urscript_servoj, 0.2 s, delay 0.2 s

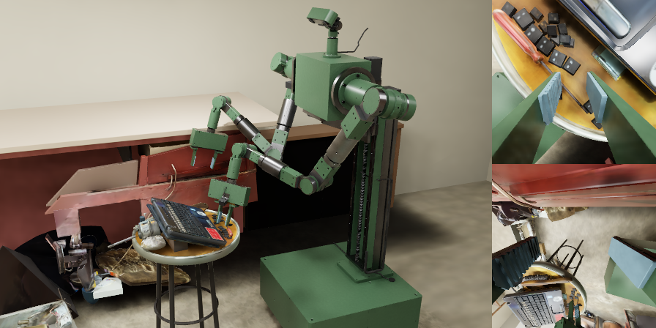R joints 115 -106 -57 -119 -20 117 47, 394 -398 128, 28 1 -96, -96 -3 -28, 86. L joints -103 -121 152 -66 21 101 -108, 412 -41 19, 28 18 -94, 70 -71 7, 31. Camera 938 1681 909, -32 -88 -34, -94 34 0
servoj([2.0009, -1.8452, -0.9901, -2.0854, -0.3435, 2.0377, 0.8140]) # right
rq_move(0) # right
servoj([-1.8018, -2.1078, 2.6614, -1.1470, 0.3729, 1.7659, -1.8857]) # left
rq_move(162) # left

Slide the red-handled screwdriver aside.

servoj([-1.8072, -2.1012, 2.6712, -1.1413, 0.3721, 1.7637, -1.8999]) # left
rq_move(167) # left
